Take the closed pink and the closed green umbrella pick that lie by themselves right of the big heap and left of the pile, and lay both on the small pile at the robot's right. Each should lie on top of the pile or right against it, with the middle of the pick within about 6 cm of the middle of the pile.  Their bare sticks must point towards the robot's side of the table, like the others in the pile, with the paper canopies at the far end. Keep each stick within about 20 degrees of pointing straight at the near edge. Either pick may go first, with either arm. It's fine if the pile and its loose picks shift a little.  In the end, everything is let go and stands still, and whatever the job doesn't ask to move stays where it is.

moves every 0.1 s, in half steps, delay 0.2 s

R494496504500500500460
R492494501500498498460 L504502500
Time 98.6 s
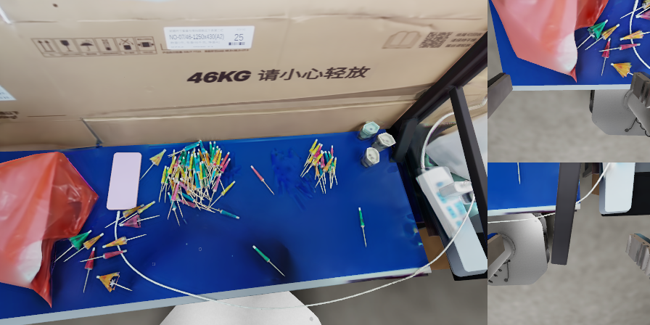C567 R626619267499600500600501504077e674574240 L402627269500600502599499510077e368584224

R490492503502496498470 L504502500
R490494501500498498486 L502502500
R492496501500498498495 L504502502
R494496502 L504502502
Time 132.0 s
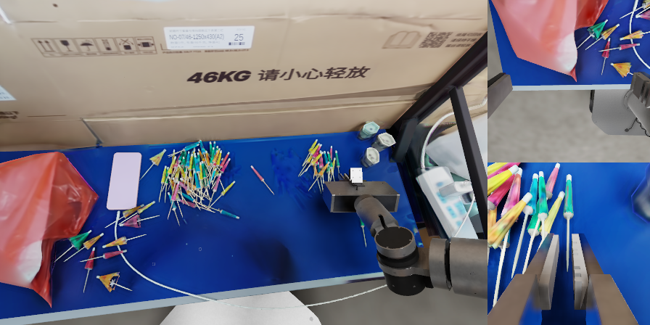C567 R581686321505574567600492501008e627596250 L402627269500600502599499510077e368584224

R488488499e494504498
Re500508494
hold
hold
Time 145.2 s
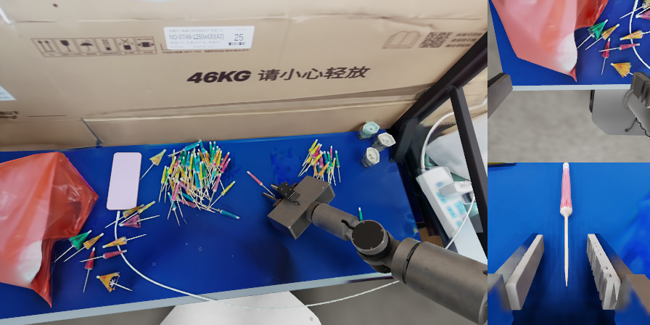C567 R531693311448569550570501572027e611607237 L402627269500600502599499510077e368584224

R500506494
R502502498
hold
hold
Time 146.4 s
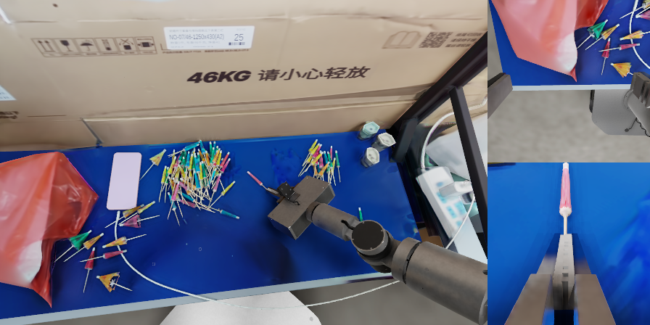C567 R531693311448569550570500572000e611607237 L402627269500600502599499510077e368584224

hold
R500496500
R500490500
R502488500
R504476502
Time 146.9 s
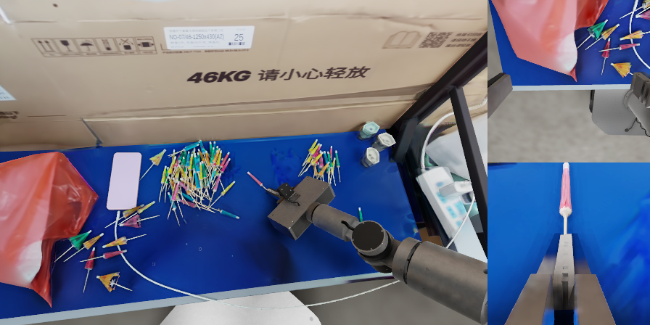C567 R531693311448570550570500572000e612607237 L402627269500600502599499510077e368584224

R504464502
R513442507
R518422505
R515452507
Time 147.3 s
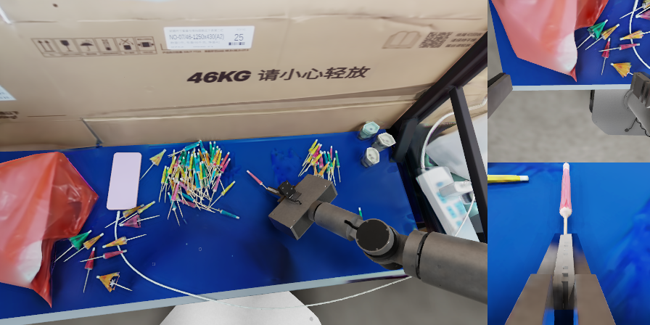C567 R531686310447569549569501573000e617599246 L402627269500600502599499510077e368584224

R507488507
hold
hold
hold
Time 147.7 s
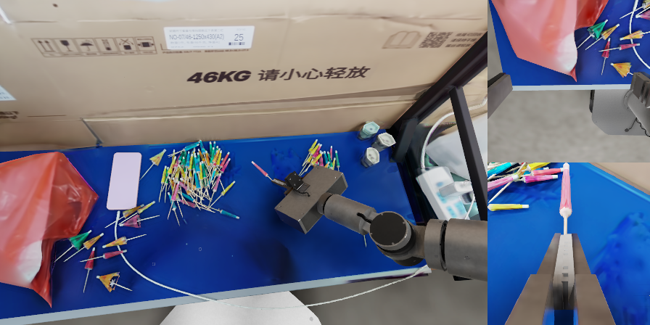C567 R533677312448569550570501572000e622590254 L402627269500600502599499510077e368584224

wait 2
R506498504500504500500e502502500
R519496518500514502500e504504498
R540498531500528502500e508506497
R563498541500542502500e510508495
R583502541498550500500e515510493
R604510530494552496500e517510491
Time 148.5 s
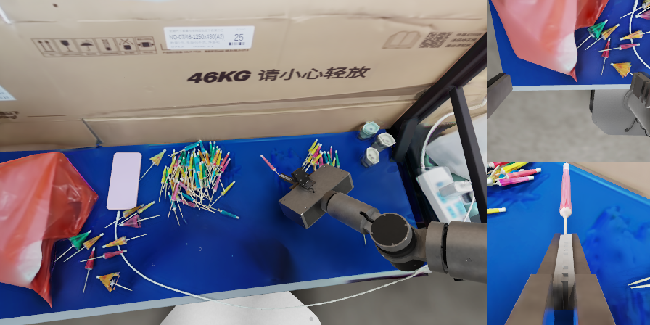C567 R539677317455569557579501561000e623590253 L402627269500600502599499510077e368584224

R617518515491554493500e519510491
R620522500489554491500e517510491
R616522485489548487500e515510491
R600520476489540487500e513508493
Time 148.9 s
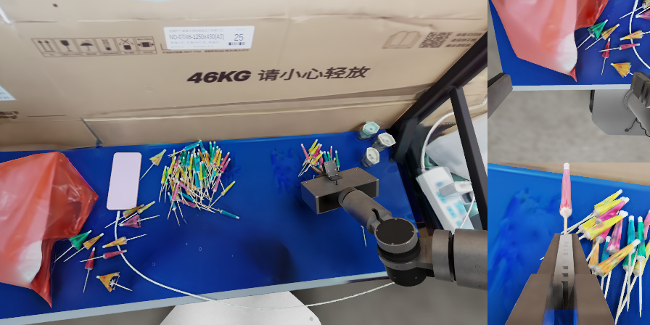C567 R558679322479572567595501530000e626592252 L402627269500600502599499510077e368584224

R576518472489530489500e510506495
R546510482493516493500e508504497
R517504493498506498500e504502498
hold
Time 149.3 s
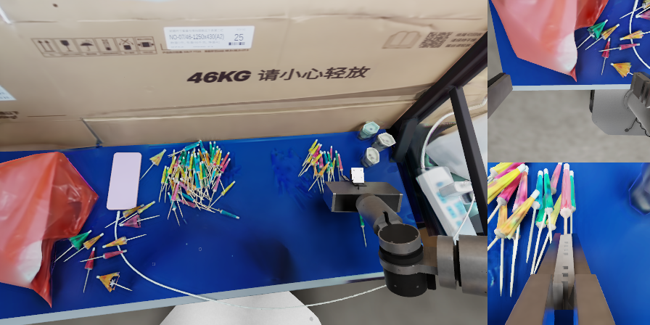C567 R581683318506578562600493499000e628594251 L402627269500600502599499510077e368584224

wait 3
R498504500
R496508500
R496508500
R496508498
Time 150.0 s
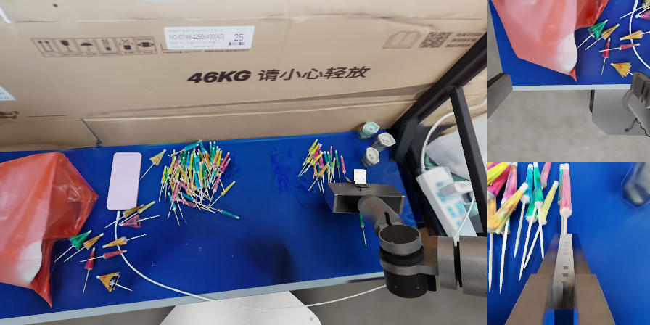C567 R582684317508578562600492498000e628594250 L402627269500600502599499510077e368584224

R498506498
R498506500
R498506500
R498506500e503512490
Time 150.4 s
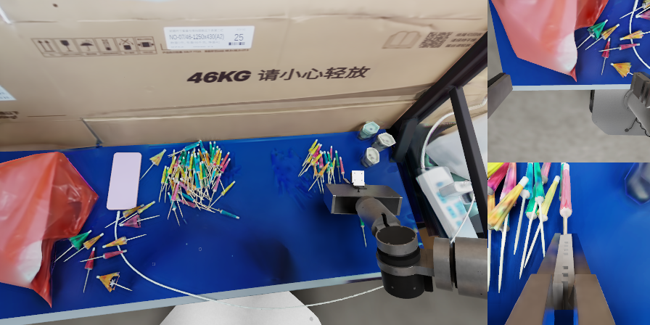C567 R581685317508578562600492497000e627595250 L402627269500600502599499510077e368584224

R498504500500498500500e505512490
R498506498
R500504500
R500504500
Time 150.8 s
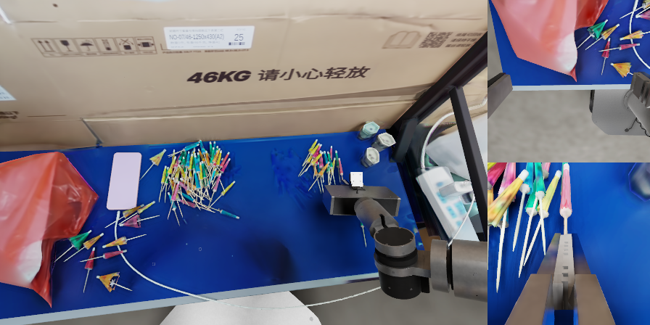C567 R581687317507578562600492498000e627597248 L402627269500600502599499510077e368584224

R498504500
R498504500
R498502500
R500504500
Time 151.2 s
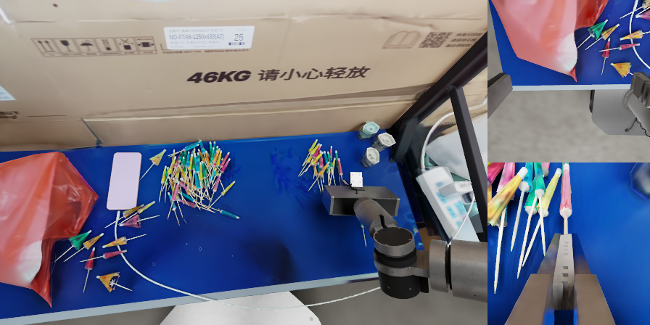C567 R581688317507578562600492498000e627597248 L402627269500600502599499510077e368584224

R498506500
R498504500
R498504500
R500504500
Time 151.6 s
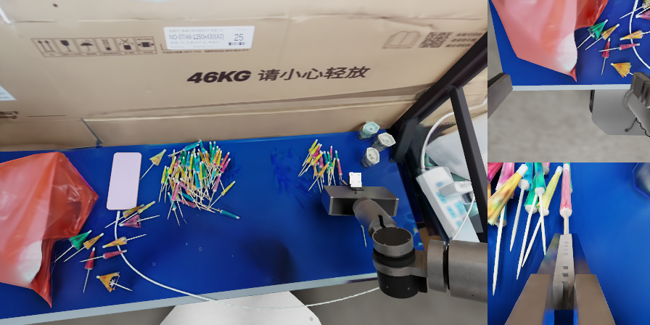C567 R581688317507578562600492498000e626598248 L402627269500600502599499510077e368584224

hold
hold
hold
hold
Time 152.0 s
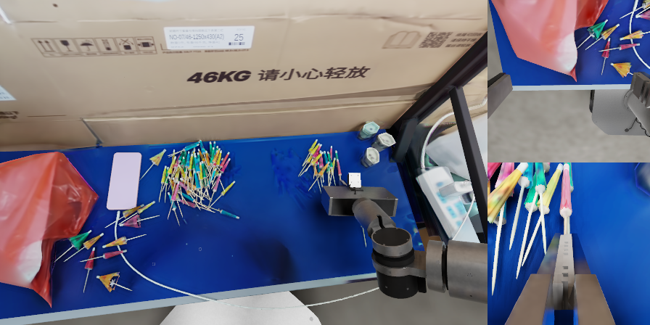C567 R581689317507578562600492498000e626598248 L402627269500600502599499510077e368584224

R498502500
R496502500498498502500
hold
hold
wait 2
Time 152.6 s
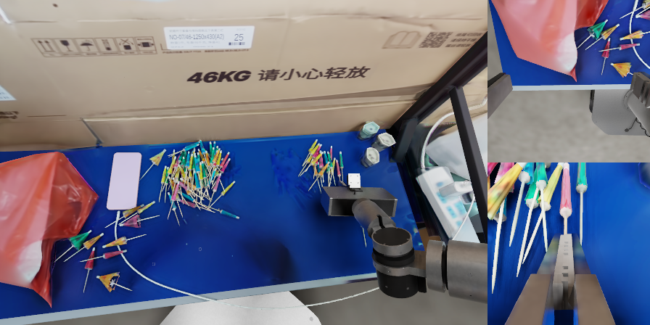C567 R581690317506579561600493499000e626598247 L402627269500600502599499510077e368584224

R500500498502500498500
R500500496
R502500496504498498500
R502500496504498496500
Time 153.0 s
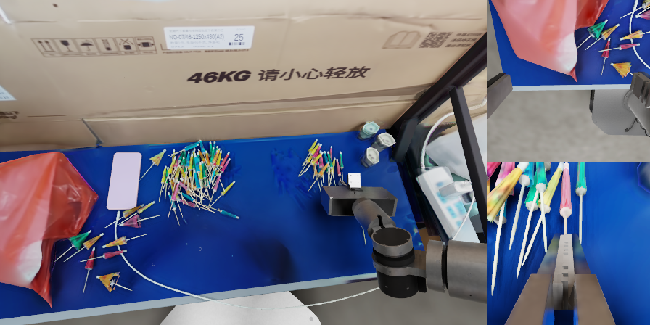C567 R581689317507578562600492499000e626598247 L402627269500600502599499510077e368584224

R502502494
R500500496502500498500
R500500496504500496500
R500500496
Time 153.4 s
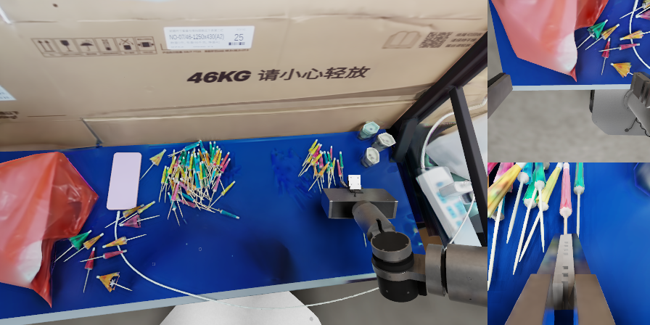C567 R581689316508577564600490500000e626599247 L402627269500600502599499510077e368584224

R498502496502498498500
R500504498504498496500
R500504498504498496500
R500504498504498496500
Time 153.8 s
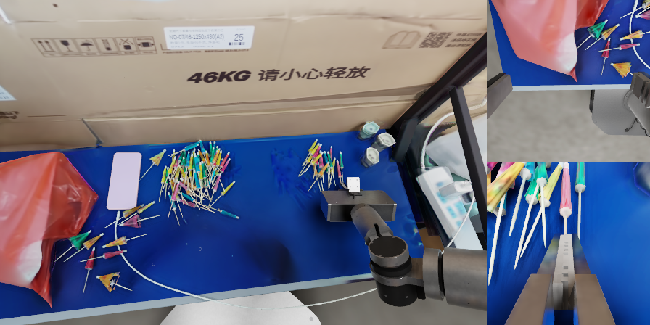C567 R581689316508576565599489500000e625599246 L402627269500600502599499510077e368584224

R500504498504498496500
R500504498504498496500
hold
R500502500502500498500
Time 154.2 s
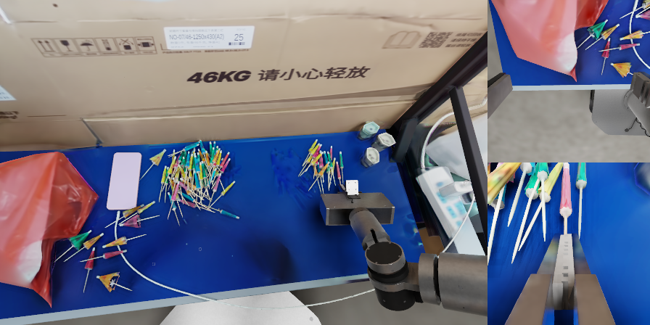C567 R581691315509573567599486502000e624601245 L402627269500600502599499510077e368584224

R500504500504500498500
R498504498504500496500
R498504498
R498504500502498498500
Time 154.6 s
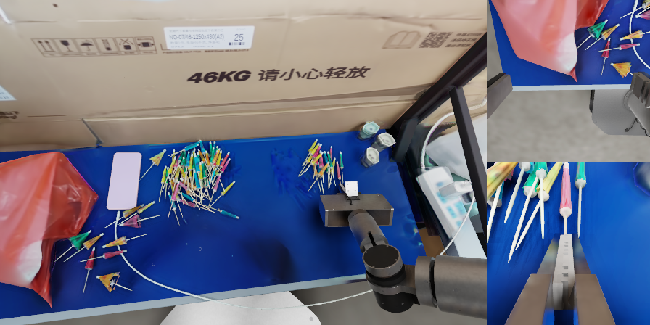C567 R581691315510572569599484501000e623602244 L402627269500600502599499510077e368584224

R500504500
R498504500502498498500
hold
hold
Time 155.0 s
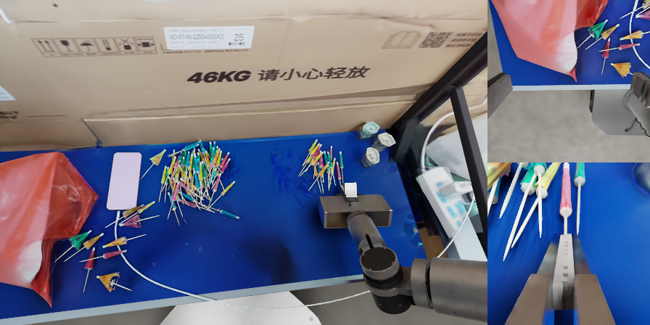C567 R581692315511570570598482502000e622602244 L402627269500600502599499510077e368584224

hold
hold
R500498500500500500514
R500498500500500500508
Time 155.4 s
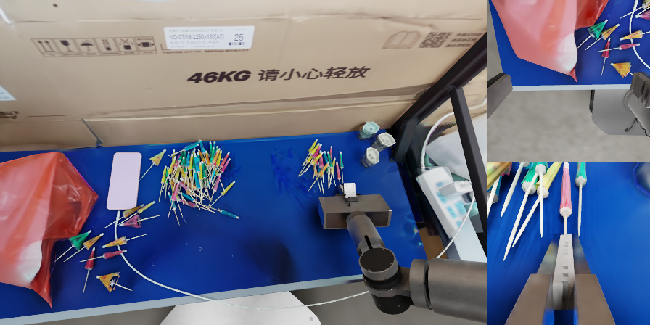C567 R581692315511570570598482502000e622603243 L402627269500600502599499510077e368584224

hold
hold
R500490498
R500480500
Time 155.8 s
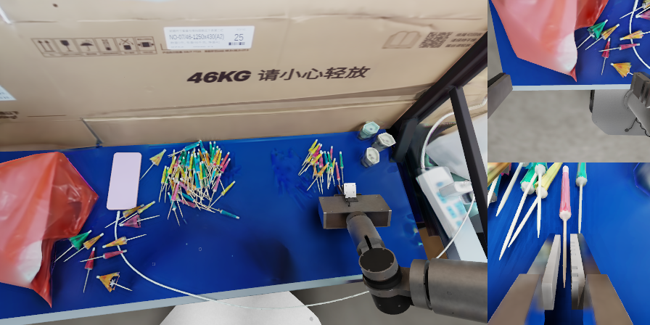C567 R581692315511570570598482502006e622602244 L402627269500600502599499510077e368584224

R507472517
R512464529
R514478531
R514494527500502502500
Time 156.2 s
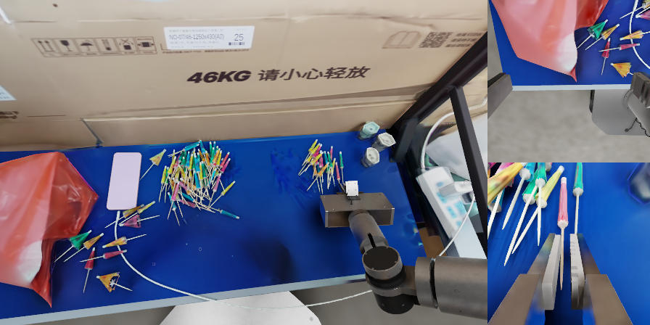C567 R582688316511570570598482502006e624601245 L402627269500600502599499510077e368584224

R514498525
R514500525500502502500
R514500523
R512500521500500504500
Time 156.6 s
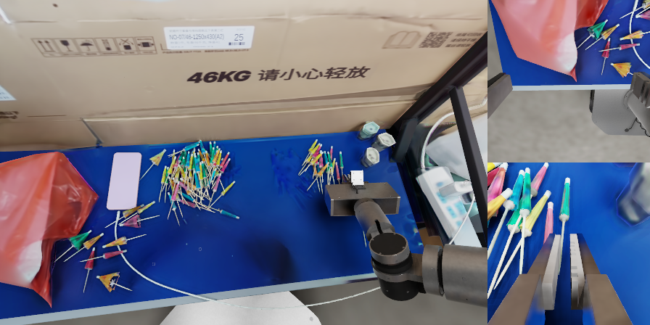C567 R584687321511571570599483502006e625599247 L402627269500600502599499510077e368584224

R511500519
R511500517
R507500511
R505502510500502502500
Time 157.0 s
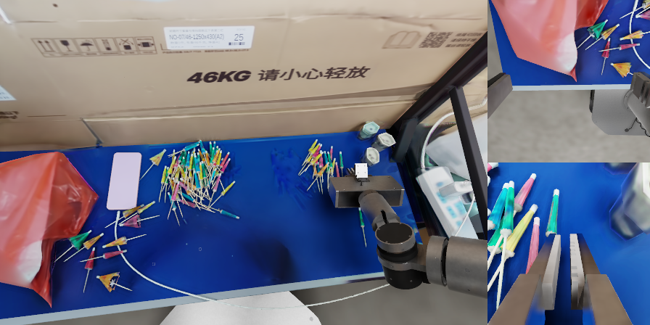C567 R587687325510571570599485501006e626598248 L402627269500600502599499510077e368584224

R505504512
R503504510
R503506508
R503506510
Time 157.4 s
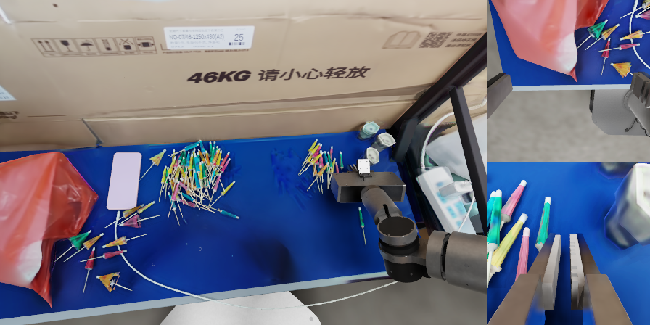C567 R589687329510571570599486500006e626598248 L402627269500600502599499510077e368584224

R503504508
R504502506500500502500
R502502506
R502504506
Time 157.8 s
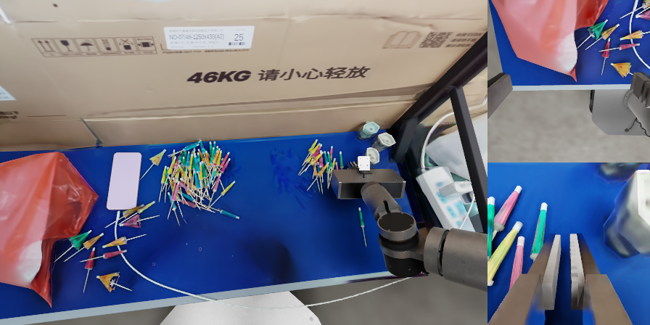C567 R589688331510571570599487500006e625598248 L402627269500600502599499510077e368584224

R502504506
R502502506
R502502504
R502502504500502502500
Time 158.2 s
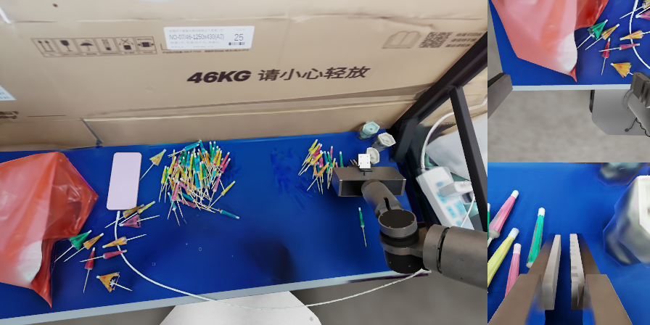C567 R590688332509571570599487500006e624598248 L402627269500600502599499510077e368584224

hold
R500500502
R500502502
R502504502
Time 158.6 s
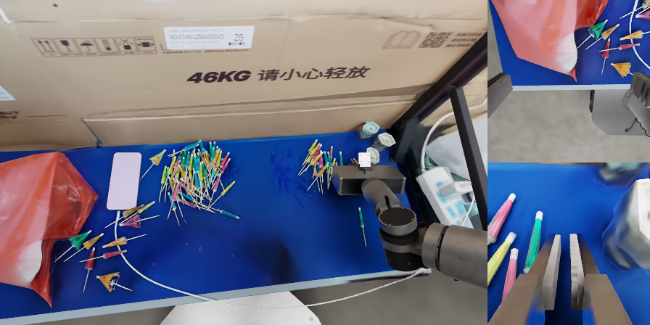C567 R590688333509571570599487499006e624598248 L402627269500600502599499510077e368584224

R502504502
R500502504
R500502504
R500504502
